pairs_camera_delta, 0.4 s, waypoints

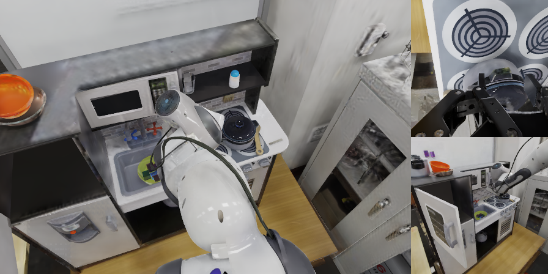R 32 -5 977, 35 22 91, -45 -81 37, 50. Camera 867, -1 -61 -79

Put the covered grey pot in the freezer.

position x=+20 y=+11 z=+57 rotation rx=-0.1 ry=+0.7 rz=+1.0 grip=+6
